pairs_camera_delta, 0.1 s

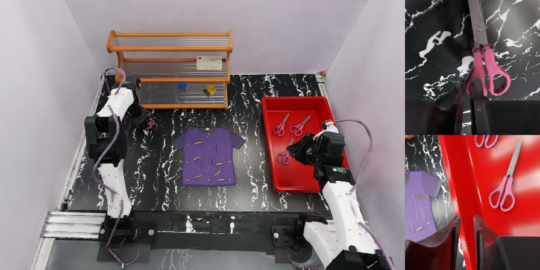R 332 49 900, -10 -38 92, 85 44 28, 17. L -258 -40 1075, -11 39 91, 63 -68 36, 6. Camera 947, -1 -51 -86

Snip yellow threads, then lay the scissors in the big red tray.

R: position x=-14 y=+11 z=-1 rotation rx=-1.5 ry=-0.5 rz=+0.1 grip=-1 | L: position x=+26 y=-13 z=-41 rotation rx=+3.3 ry=+3.5 rz=+4.9 grip=-6
